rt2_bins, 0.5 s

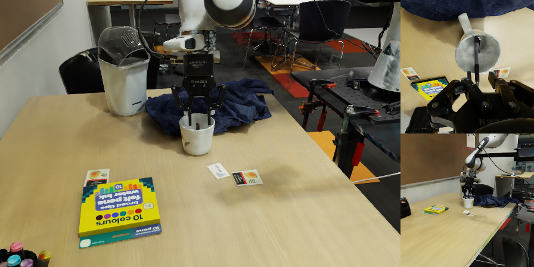R 644 101 111, 5 34 -94, -98 19 2, 44. Camera 793 786 497, -19 -84 -52, -98 21 1

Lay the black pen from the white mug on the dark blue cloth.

0 128 128 128 128 129 128 128
